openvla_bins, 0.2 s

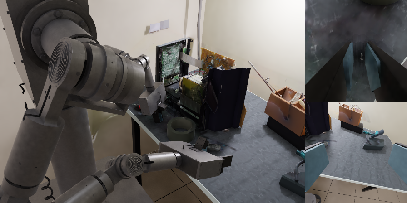R 178 153 780, 78 4 62, 60 19 -78, 82. L 27 79 1240, 23 87 43, -49 48 -72, 15. Camera 768, 0 -84 -55

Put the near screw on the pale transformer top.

128 128 128 128 128 128 255 128 130 128 127 128 128 43
